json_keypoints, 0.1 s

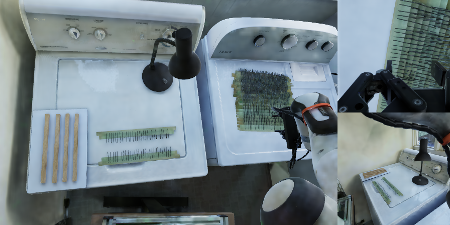R 483 -420 90, 20 5 -98, 96 21 21, 62. Camera 278 222 875, 26 -20 -95, 2 -98 21
{"arm": {"points": [458.6, -425.6, 206.9, 443.7, -428.5, 81.0, 522.1, -411.4, 98.1]}}

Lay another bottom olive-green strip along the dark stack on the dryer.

{"arm": {"points": [438.8, -354.5, 236.1, 419.8, -361.1, 110.8, 485.7, -313.8, 125.5]}}
